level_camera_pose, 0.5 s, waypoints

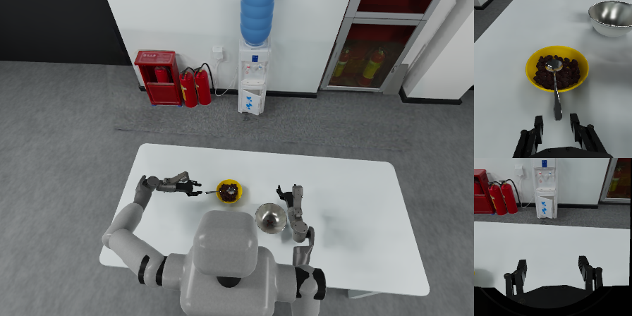R 261 1126 573, -5 27 96, 100 -2 6, 72. L -188 1245 620, 86 48 16, 18 0 -98, 37. Camera 1349, 1 83 55, 100 -1 0
R565781393495527596600498506072 L453811405586548516518500402037

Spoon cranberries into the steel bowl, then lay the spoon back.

L453812405586548515517501401038
